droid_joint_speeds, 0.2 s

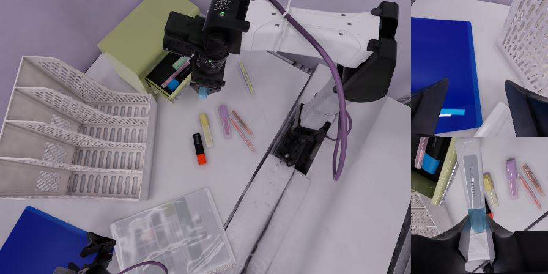R joints 17 93 88 -76 12 82, 306 -210 192, 22 -15 -96, -89 -44 -14, 22. L joints 4 86 12 63 2 -7, 359 320 96, 98 2 -19, 5 -99 12, 87. Camera 150 21 736, 14 -21 -97, -85 -53 -1

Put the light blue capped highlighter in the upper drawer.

[-0.54, 0.43, 0.60, -0.08, -0.15, 0.31, 1.00, 0.00, 0.00, 0.00, 0.00, 0.00, 0.00, 0.00]
